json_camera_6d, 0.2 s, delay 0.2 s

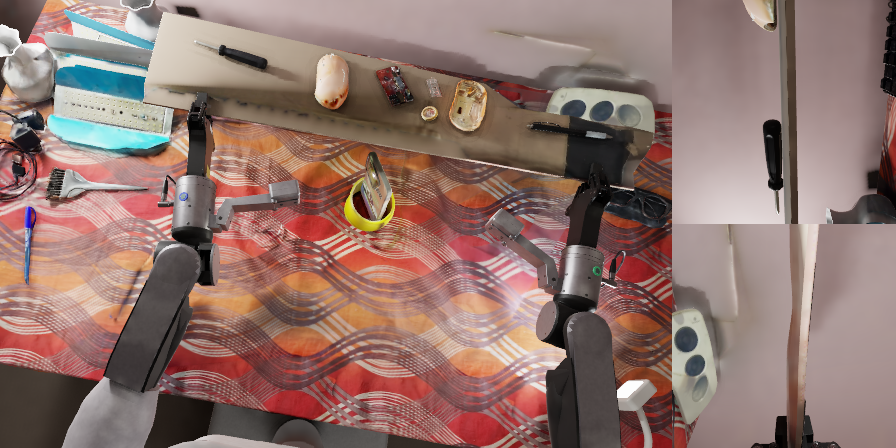R 409 -81 731, 33 -89 33, 7 -32 -94, 8. L -206 -192 723, -2 -95 32, -7 32 95, 8. Camera 850, 7 -32 -95
{"right": {"position": [0.409, -0.081, 0.731], "rotation": [-0.942, -0.335, 0.039, 0.074, -0.319, -0.945], "gripper": 0.008}, "left": {"position": [-0.206, -0.192, 0.723], "rotation": [0.998, 0.006, 0.070, -0.069, 0.318, 0.945], "gripper": 0.008}}

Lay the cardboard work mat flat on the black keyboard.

{"right": {"position": [0.414, -0.103, 0.747], "rotation": [-0.943, -0.331, 0.038, 0.073, -0.317, -0.946], "gripper": 0.000}, "left": {"position": [-0.200, -0.213, 0.738], "rotation": [0.998, 0.003, 0.067, -0.064, 0.315, 0.947], "gripper": 0.000}}
